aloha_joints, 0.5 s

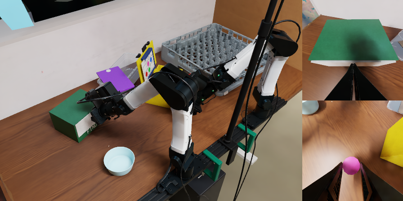R joints 57 89 41 -2 1 0, 215 61 70, 37 52 -77, 82 -57 0, 37. L joints 17 94 46 9 0 -2, 419 383 109, 75 24 -62, 31 -95 0, 0. Camera -356 698 881, 58 -48 -66, -63 -77 0
[0.294, 1.642, 0.800, 0.158, 0.001, -0.032, 0.00, 1.000, 1.552, 0.708, -0.027, 0.009, -0.005, 0.38]

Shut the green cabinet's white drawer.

[0.293, 1.655, 0.808, 0.169, -0.002, -0.032, 0.00, 0.999, 1.542, 0.710, -0.034, 0.010, -0.007, 0.00]
